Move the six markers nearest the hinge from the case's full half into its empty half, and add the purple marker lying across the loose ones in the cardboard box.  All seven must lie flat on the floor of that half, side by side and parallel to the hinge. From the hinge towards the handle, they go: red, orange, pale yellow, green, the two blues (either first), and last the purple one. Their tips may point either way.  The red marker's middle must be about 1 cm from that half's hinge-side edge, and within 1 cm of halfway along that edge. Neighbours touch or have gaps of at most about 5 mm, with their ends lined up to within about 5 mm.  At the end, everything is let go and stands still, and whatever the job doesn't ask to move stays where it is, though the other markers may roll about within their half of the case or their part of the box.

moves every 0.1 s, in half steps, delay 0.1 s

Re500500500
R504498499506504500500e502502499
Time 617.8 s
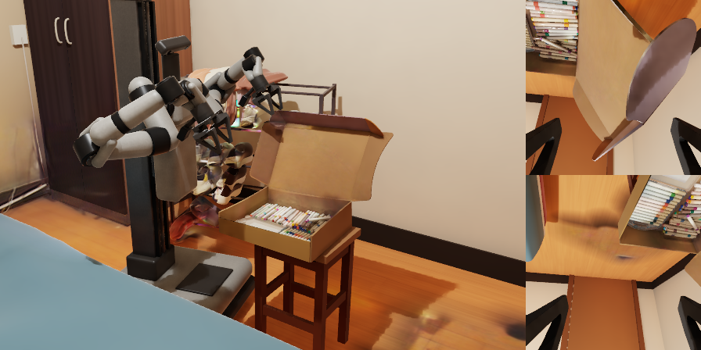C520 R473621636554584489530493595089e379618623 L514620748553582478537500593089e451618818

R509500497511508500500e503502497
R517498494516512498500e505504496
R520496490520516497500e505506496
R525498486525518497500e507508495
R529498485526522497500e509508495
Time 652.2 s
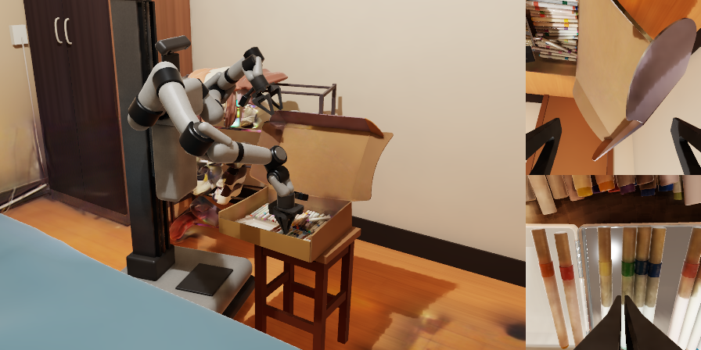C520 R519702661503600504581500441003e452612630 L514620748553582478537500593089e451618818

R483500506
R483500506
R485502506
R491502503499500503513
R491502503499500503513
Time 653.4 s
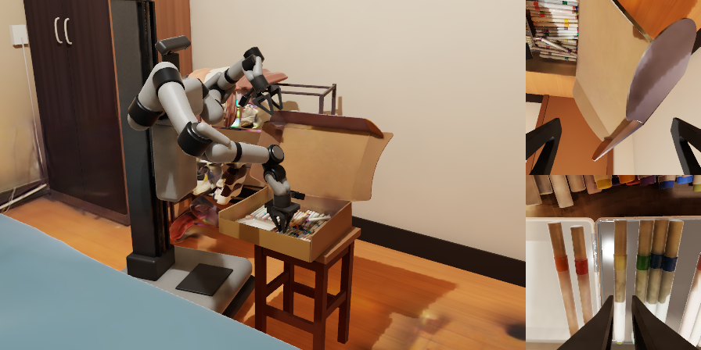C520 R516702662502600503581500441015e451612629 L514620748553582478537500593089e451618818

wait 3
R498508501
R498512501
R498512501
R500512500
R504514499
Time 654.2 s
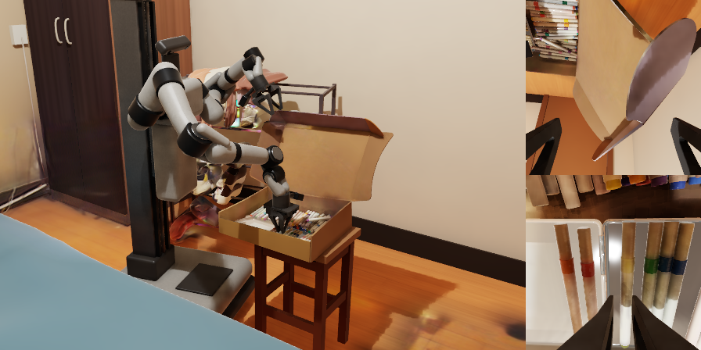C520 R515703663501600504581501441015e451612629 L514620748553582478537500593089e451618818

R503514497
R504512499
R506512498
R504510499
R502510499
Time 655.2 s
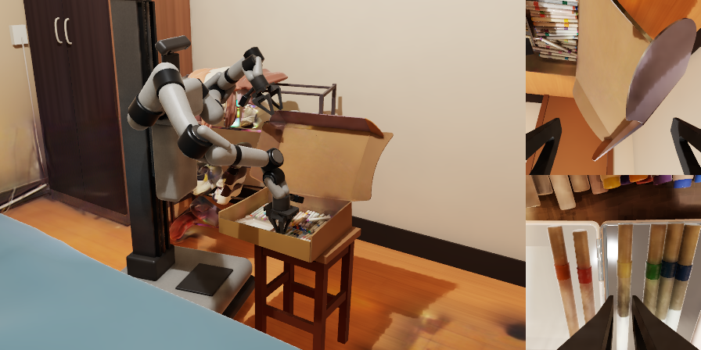C520 R514706663501600504580502441015e451614629 L514620748553582478537500593089e451618818

R506498500
R506498498
R504498499
hold
hold
R502498499499502498491
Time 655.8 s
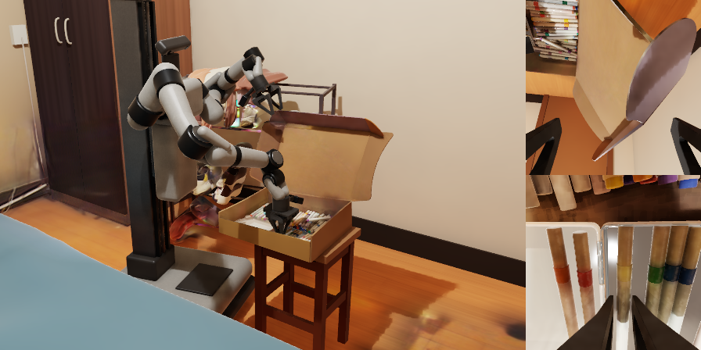C520 R515706663501600504581501441015e451614630 L514620748553582478537500593089e451618818

R502498499499502498491
hold
hold
hold
R495498493
R492496490
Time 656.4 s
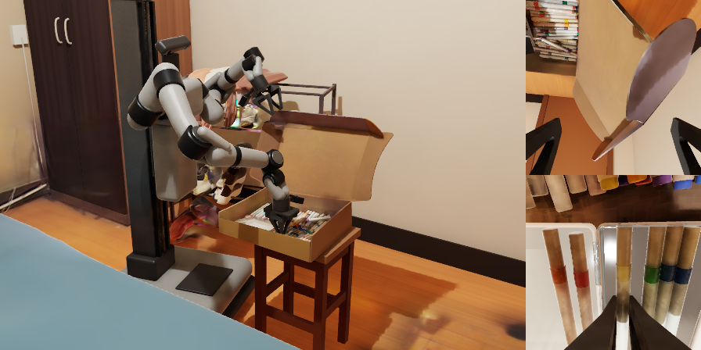C520 R515706662502600503581500441009e451614629 L514620748553582478537500593089e451618818

R492488490
R495482493
R493470503
R488462507
R475466518
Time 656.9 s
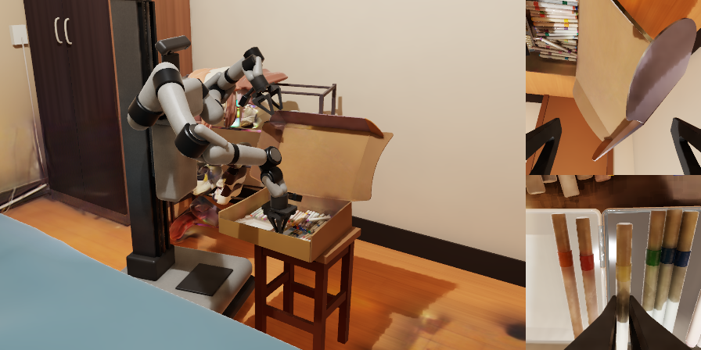C520 R513701662502600503581500441009e449612627 L514620748553582478537500593089e451618818

R463472527
R452484533501498502491
R454494532
R460498524
R476500515
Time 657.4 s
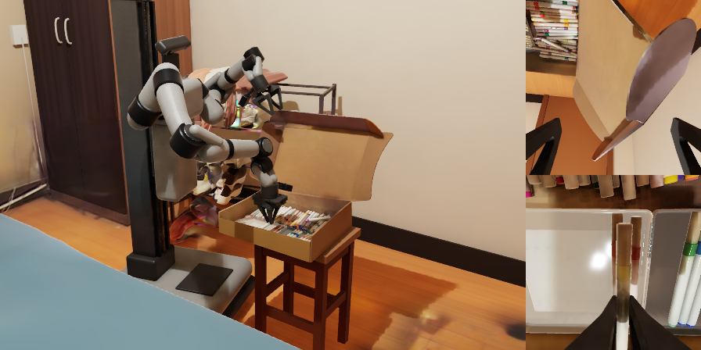C520 R504697669503600503581500442009e446612625 L514620748553582478537500593089e451618818

R483506511
R485508510e503496501
R478510515e503496501
R486508509
R499508503
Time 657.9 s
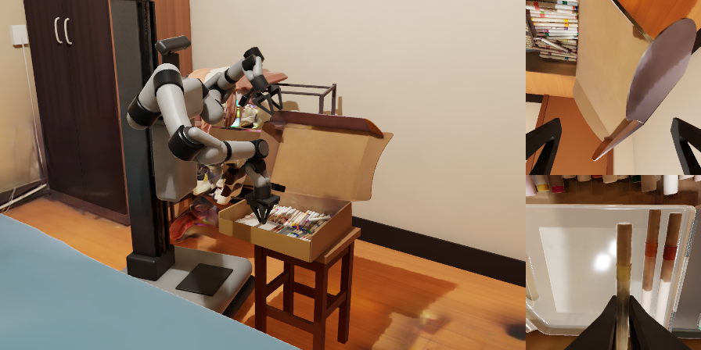C520 R500698671502600503581500441009e445614625 L514620748553582478537500593089e451618818

R498512505
R500514504
R501514504e508492505
R499514503e508488505
R498506501
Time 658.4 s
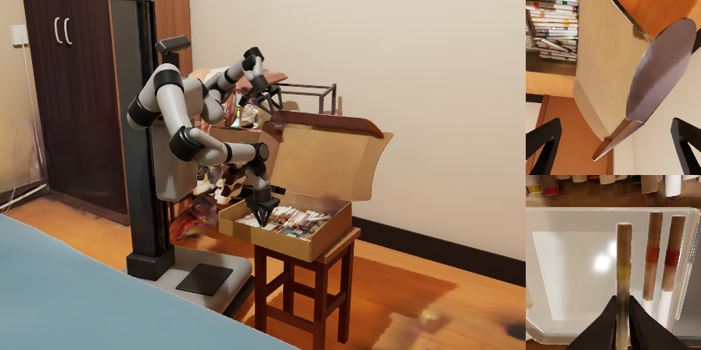C520 R499702671501600503581501441009e446614626 L514620748553582478537500593089e451618818

R503500503
R501500504
hold
hold
hold
hold
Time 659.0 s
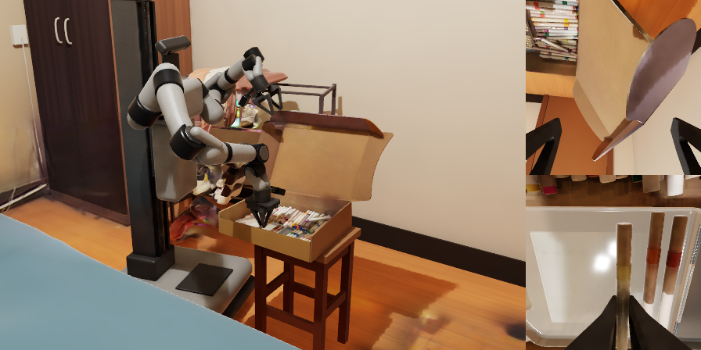C520 R500701671502600503581500441009e447613626 L514620748553582478537500593089e451618818

hold
R504508500
R511514500
R508510499
R503510501
R500514500
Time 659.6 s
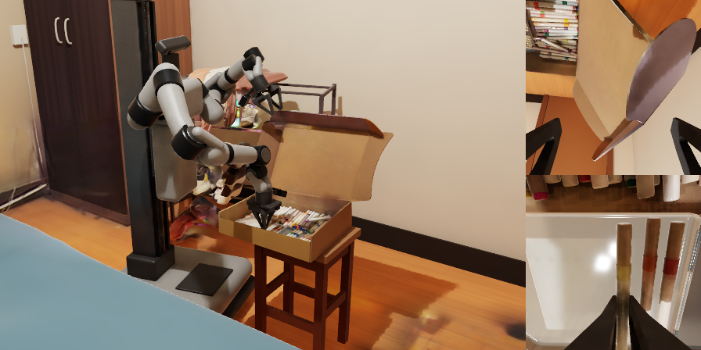C520 R501703671502600504581500441009e448614627 L514620748553582478537500593089e451618818

R500510500
R498508501e506494504
R500506500e506490504
R505500496
R511494496
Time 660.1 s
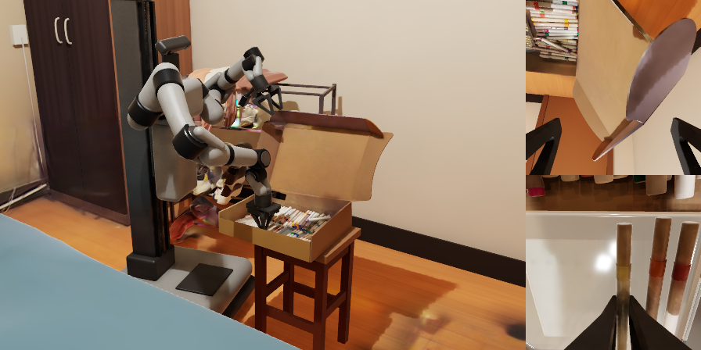C520 R501705671502600503581501441009e448613627 L514620748553582478537500593089e451618818

R511496496
R511498494
R509498495
R506498498
hold
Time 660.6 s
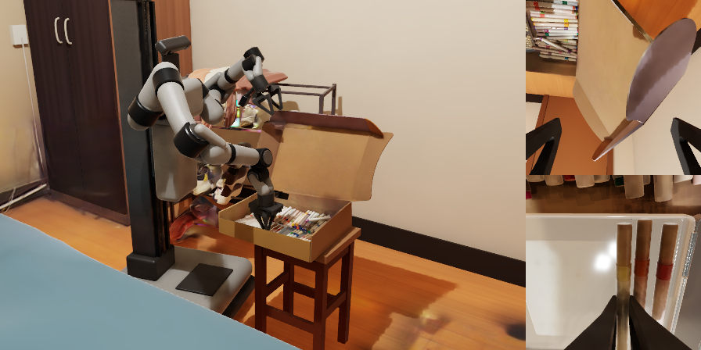C520 R503705670502600504581501441009e449612628 L514620748553582478537500593089e451618818

hold
hold
hold
R502500499500500500514
R502500499500500500506
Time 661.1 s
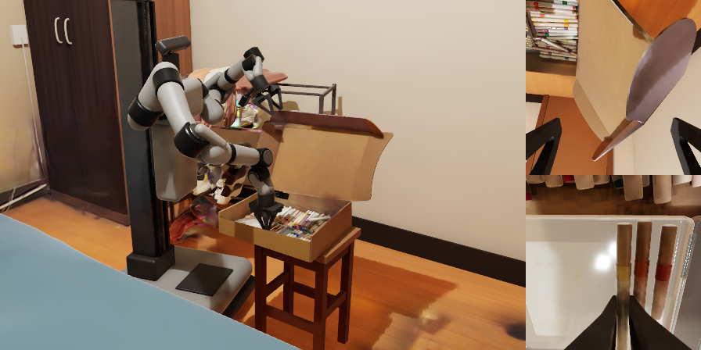C520 R503705670502600504581501441010e449612628 L514620748553582478537500593089e451618818

hold
hold
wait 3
R499492498
R497486497
R502476495
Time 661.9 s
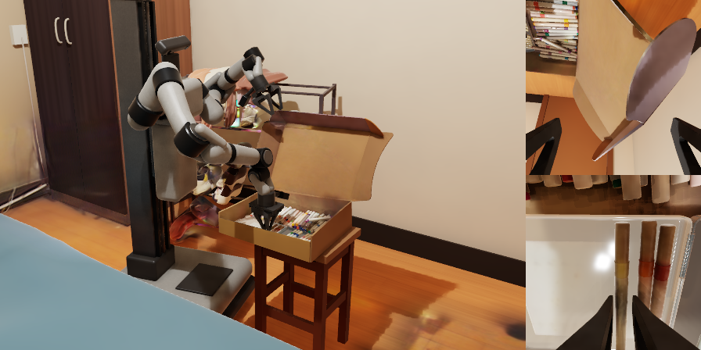C520 R504704670502600503581500441015e449611628 L514620748553582478537500593089e451618818

R508470493
R529470485
R541476478
R555488471497502499514
R559492474499500498514
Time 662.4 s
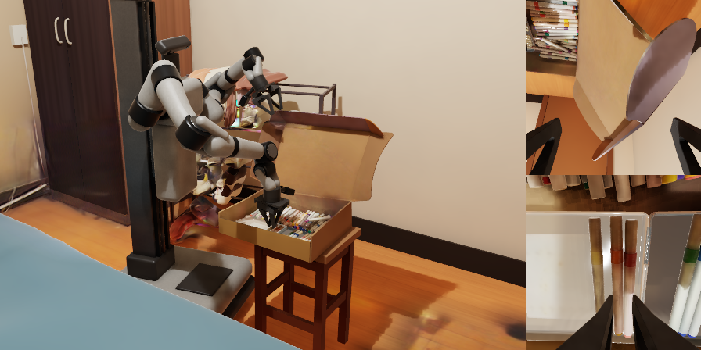C520 R510699665501600503580501441020e451607628 L514620748553582478537500593089e451618818

R536494489501500497509
R522504492
R518520491
R513528495
R501530502
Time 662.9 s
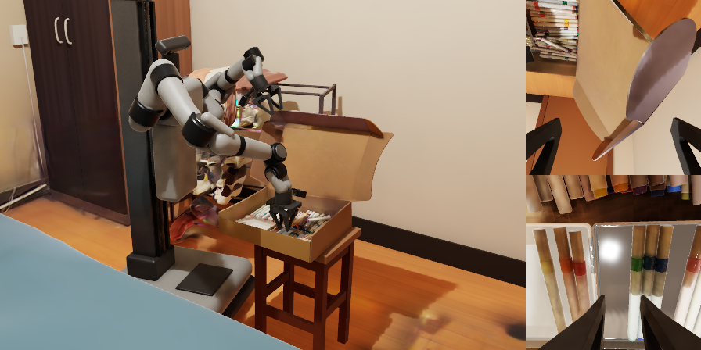C520 R518701661503600502580499440028e454606631 L514620748553582478537500593089e451618818

R496522506
R497514503
R498508501
R498508501
R497506499
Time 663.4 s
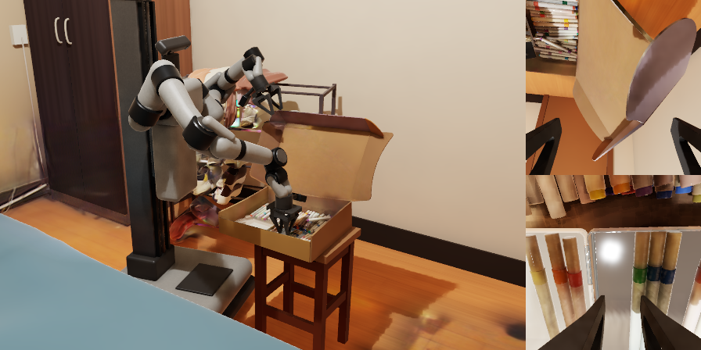C520 R518704662502600503580500441028e455608632 L514620748553582478537500593089e451618818

R497506499
R496506500501500502483
R496506500501500502483
R494504500501500502490
R493506503
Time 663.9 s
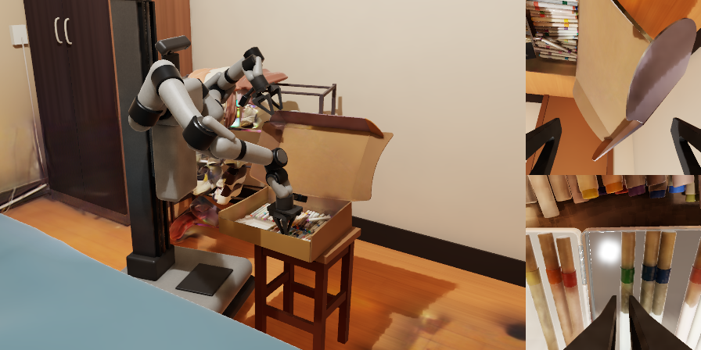C520 R518704662503600503581499441010e455608632 L514620748553582478537500593089e451618818

R493504503
R494504502
R494496500
R493486498
R495484493
R498484490
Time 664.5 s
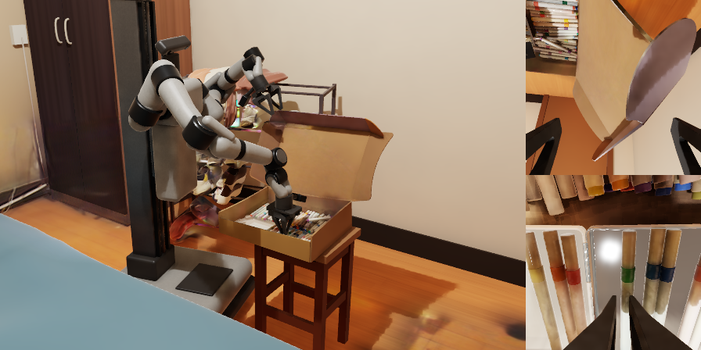C520 R517704662502600504581501441010e455608631 L514620748553582478537500593089e451618818

R505484490497502499509
R505486496499500498509
R504490500499500498505
R504492500
R504492499
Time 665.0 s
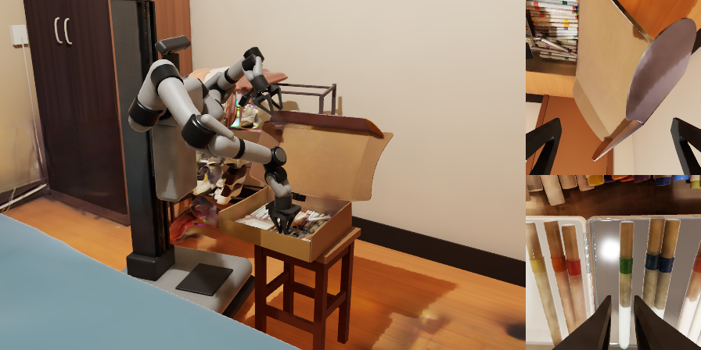C520 R517703661502600503581501441018e454606631 L514620748553582478537500593089e451618818

R504492499
R504492500
R504494499
hold
hold
hold
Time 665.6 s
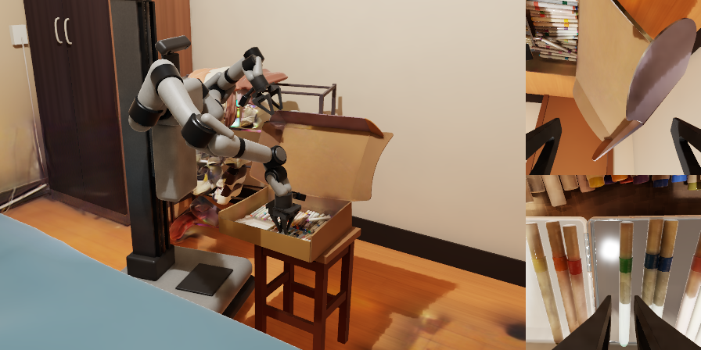C520 R517702661502600503581501441018e454606631 L514620748553582478537500593089e451618818

R502506499
R501512497
R500512496
R500514496
R503514497
R504514499
R506512500
R506512498
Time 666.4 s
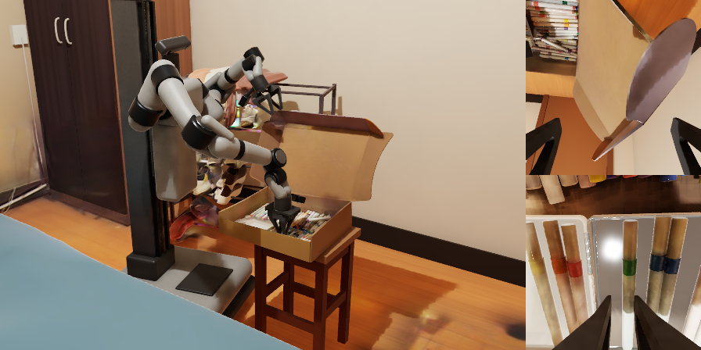C520 R516704661501600503580501440018e454607631 L514620748553582478537500593089e451618818

R506508498
R506506498
R506504498
R506504498
R506504498
R506504498
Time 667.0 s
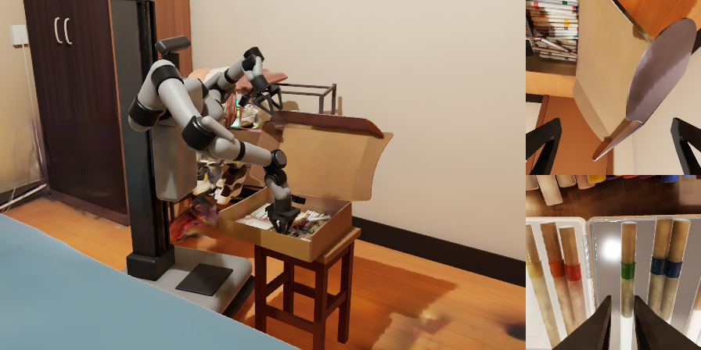C520 R516705661501600503580501440018e454608631 L514620748553582478537500593089e451618818

R503502497
hold
hold
R501500497500498500488
R500500500500498500488
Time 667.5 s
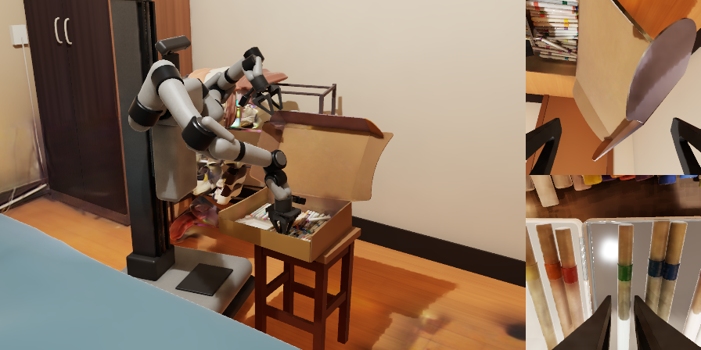C520 R517705661502600503581500441011e454608631 L514620748553582478537500593089e451618818

R497500499500500500495
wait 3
R497498499
R497496497
R496490495
R497482497
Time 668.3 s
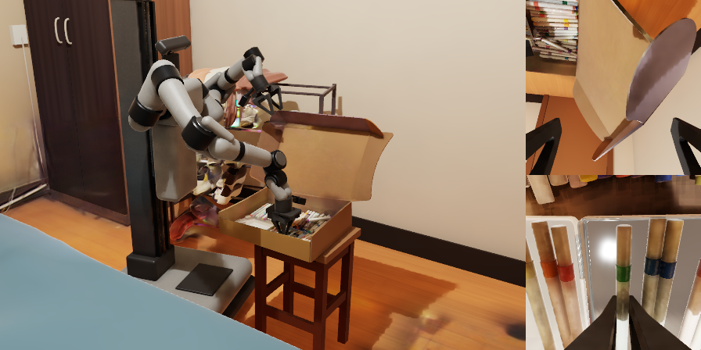C520 R517705659502600503581500441009e454607631 L514620748553582478537500593089e451618818

R497470503
R492464507
R477468519
R466474528
R454482536
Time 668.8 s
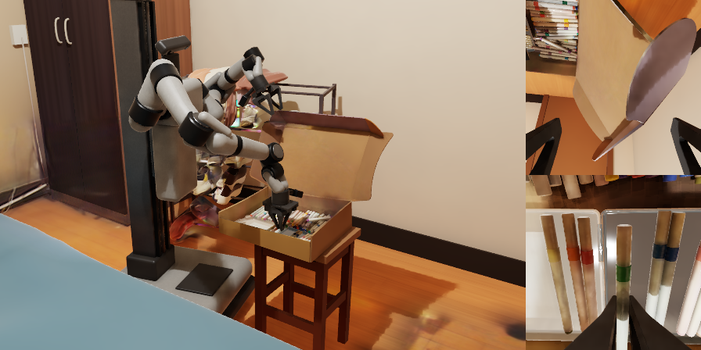C520 R513698663503600503581500442009e452605629 L514620748553582478537500593089e451618818

R450488538
R465496526
R474496522
R473494521
R469496526
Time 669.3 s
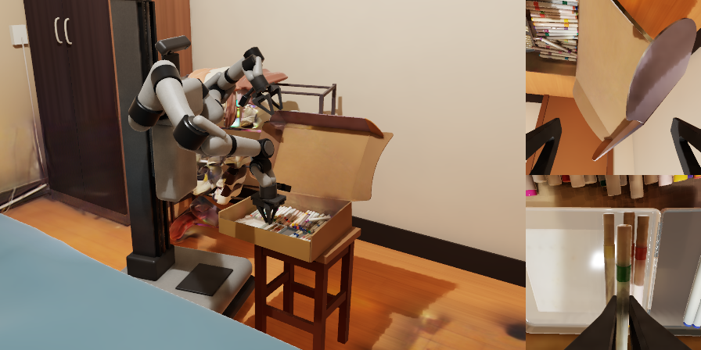C520 R503697670503600503581499442009e449607626 L514620748553582478537500593089e451618818

R482500515
R491504510
R491506510
R488508513e503500503
R491506510e506494504
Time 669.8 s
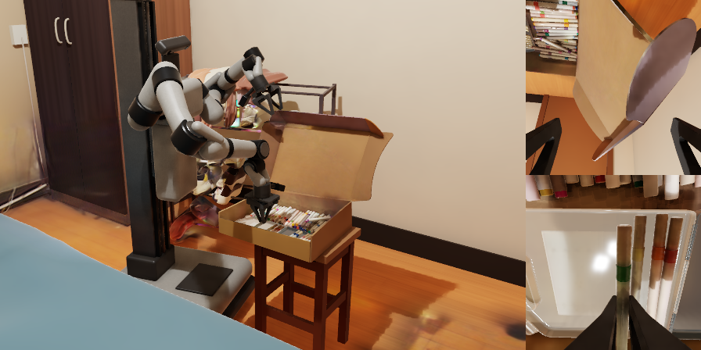C520 R499699673502600503581500441009e447610626 L514620748553582478537500593089e451618818

R500506504
R507508502
R506510504
R505512502
R504512505
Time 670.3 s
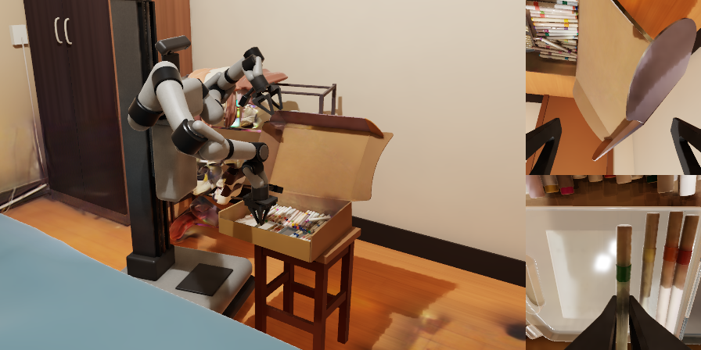C520 R498701673501600503581501441009e448610626 L514620748553582478537500593089e451618818

R503506503
R503502503e505494502
R505500502
R507498502
R510496503
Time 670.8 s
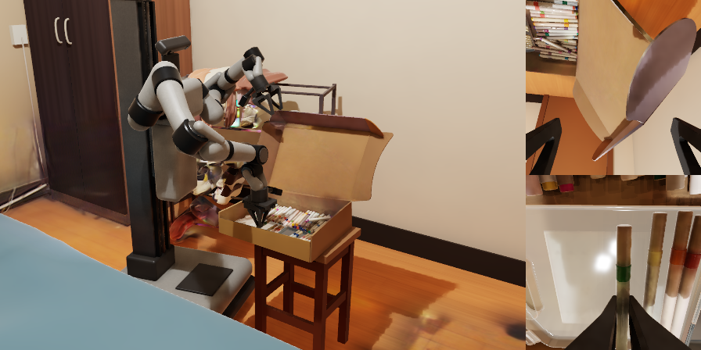C520 R498702673501600503581500441009e448610627 L514620748553582478537500593089e451618818

R508498504
R505498502
hold
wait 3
R504506499
R506514500
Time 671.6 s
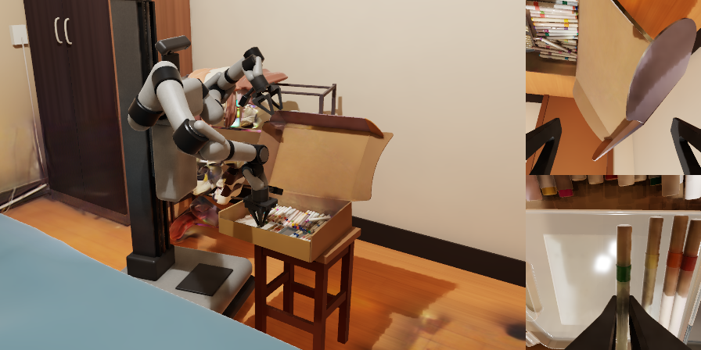C520 R499702673502600503581500441009e449610627 L514620748553582478537500593089e451618818

R504512500
R499512503
R498514501
R497512499
R496508500
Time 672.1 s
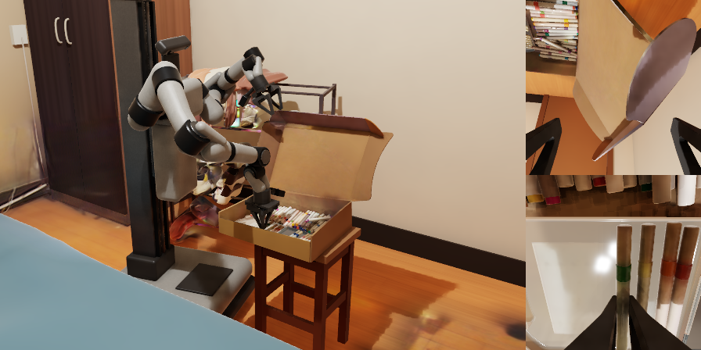C520 R500704673503600503580500441009e449610628 L514620748553582478537500593089e451618818

R496508500
R497506499
R500504496
R503504497
R504504494
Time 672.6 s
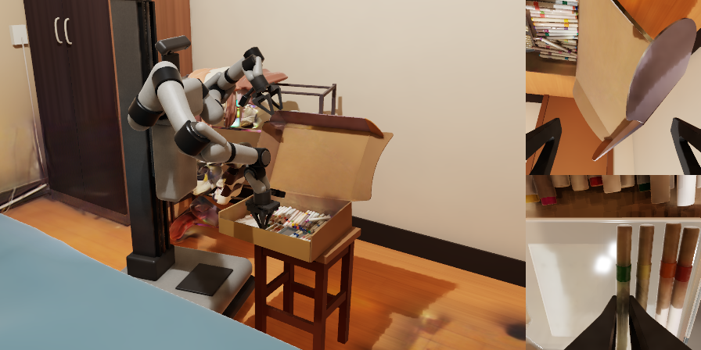C520 R500705673502600504580500440009e450611628 L514620748553582478537500593089e451618818

R502502495
hold
hold
hold
hold
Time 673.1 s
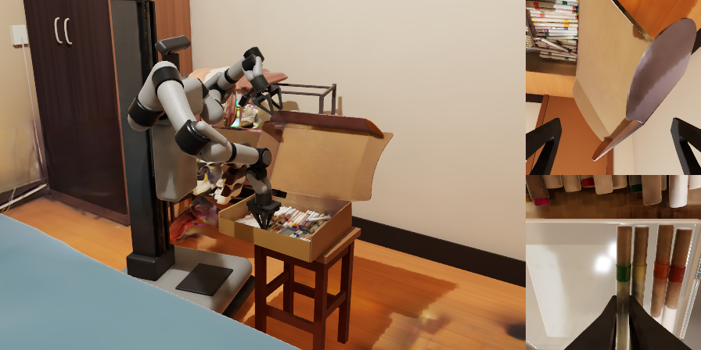C520 R501704672503600503581500441009e450610628 L514620748553582478537500593089e451618818

R497502499501500502505
R497502499501500502505
hold
hold
hold
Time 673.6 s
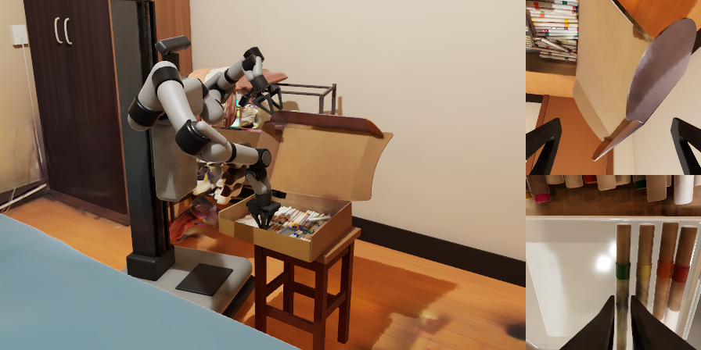C520 R501705672502600504581501441013e450610628 L514620748553582478537500593089e451618818

hold
R500492500
R499484498
R505476496
R510470492
R527474486
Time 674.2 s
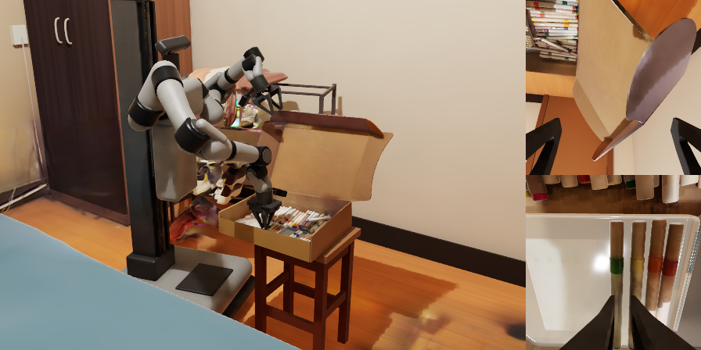C520 R502702671502600503581500441013e450608628 L514620748553582478537500593089e451618818

R541478478
R556486468497502499516
R565488469499500498516
R563492474501500497509
R557494475
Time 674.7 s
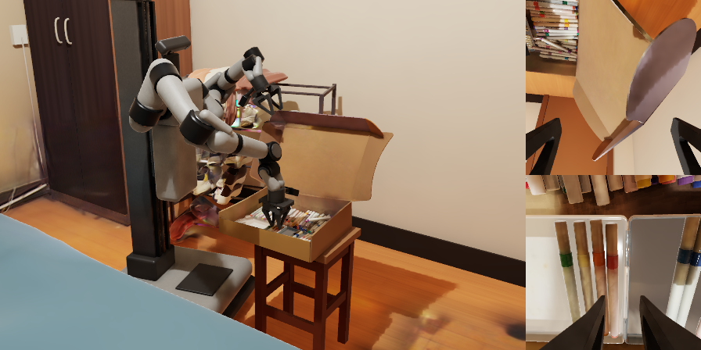C520 R514699663501600503581501441028e454603630 L514620748553582478537500593089e451618818

R534498487
R522506496
R518518497
R512524498
R501528504
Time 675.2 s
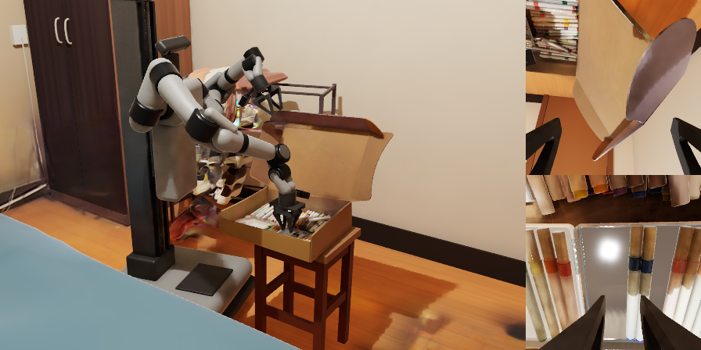C520 R520701660502600502580500441028e457603633 L514620748553582478537500593089e451618818

R498522507
R501514504
R501508502
R501506502
R499504503
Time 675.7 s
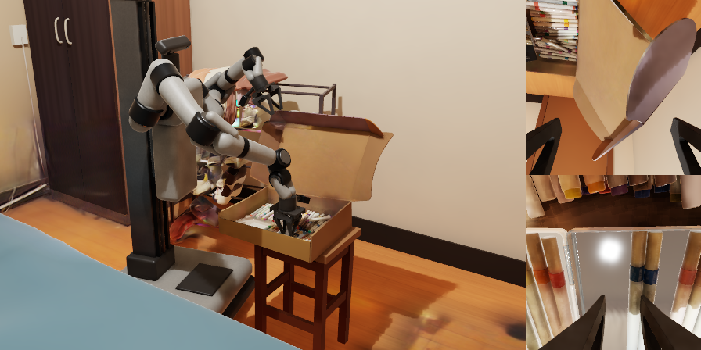C520 R520704660502600503581500441028e457605634 L514620748553582478537500593089e451618818

R498504501
R499504503500500500483
R499504503500500500483
R496504501501500502491
R497504503
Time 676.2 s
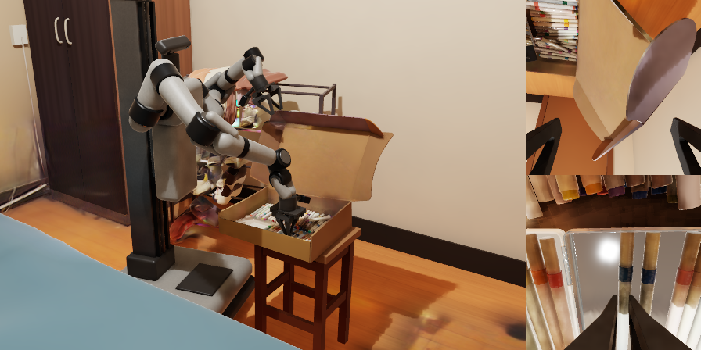C520 R521704660502600503581500441010e457605634 L514620748553582478537500593089e451618818

R497504503
R497502503
R496492501
R496484500
R497482493
R498484490
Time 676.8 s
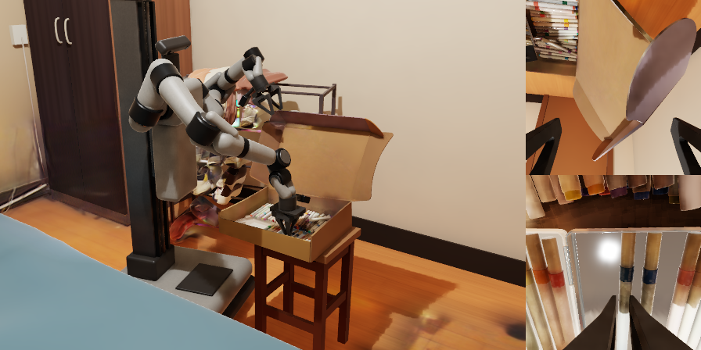C520 R520703660502600503581500441010e457605633 L514620748553582478537500593089e451618818

R497488491500502500508
R497492497500502500508
R498494501500500500505
R500494500
R500494500
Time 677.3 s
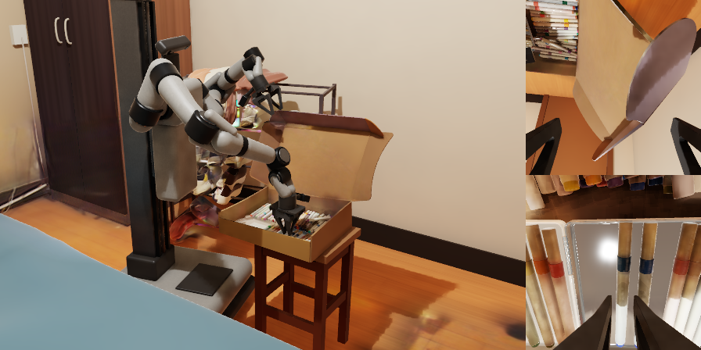C520 R520702659502600503581500441017e456604633 L514620748553582478537500593089e451618818

R500494500
hold
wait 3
R498506501500502500500
R498512501500504500500
R498510501
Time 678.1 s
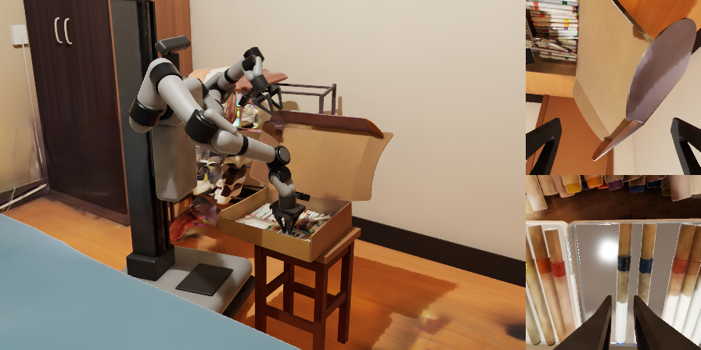C520 R520702659503600503580500441017e456604633 L514620748553582478537500593089e451618818

R498512501
R504510499
R504512499
R506510500
R504510500
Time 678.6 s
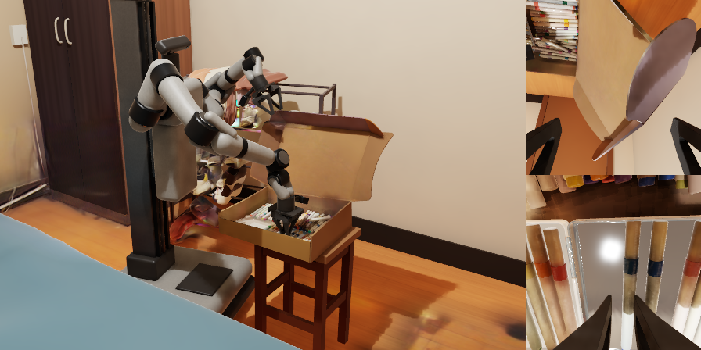C520 R519704659502600503580501440017e456605633 L514620748553582478537500593089e451618818

R503510501
R504508500
R507502497
R506502498
R506500500
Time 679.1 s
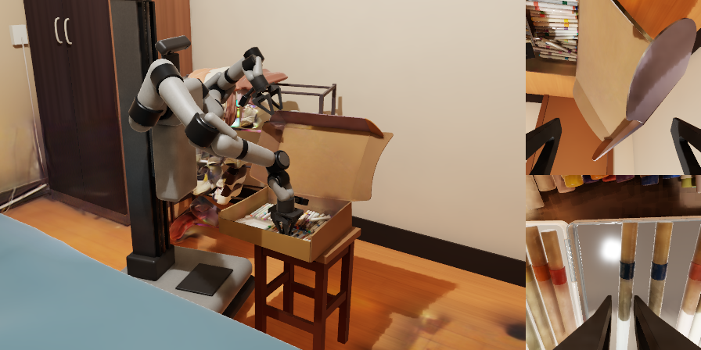C520 R518706660501600503580501439018e456606633 L514620748553582478537500593089e451618818

R506500500
R506500498
R506500498
R504500500
hold
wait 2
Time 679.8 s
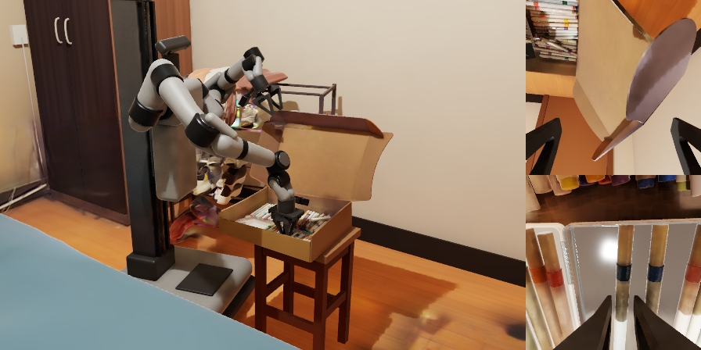C520 R519706659502600503580501440018e457606633 L514620748553582478537500593089e451618818

hold
R500500500500502500488
R500500500500502500488
R497500499501500502495
hold
hold
